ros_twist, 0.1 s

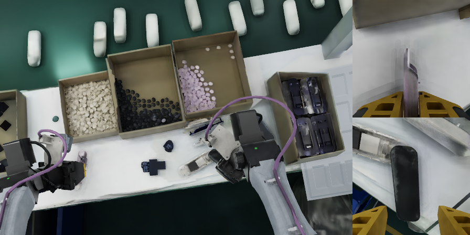R 269 -206 56, 12 10 -99, 65 -76 0, 45. L 313 183 30, 23 -51 -82, -23 -85 47, 9. Camera 149 -44 1107, 23 -4 -97, -15 -99 0

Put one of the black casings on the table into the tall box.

right_twist: {linear: {x: 0.000, y: 0.000, z: -0.017}, angular: {x: -0.01, y: 0.01, z: 0.05}}
right_gripper: {position: 0.044}
left_twist: {linear: {x: 0.004, y: 0.002, z: -0.030}, angular: {x: 0.00, y: 0.00, z: 0.05}}
left_gripper: {position: 0.000}
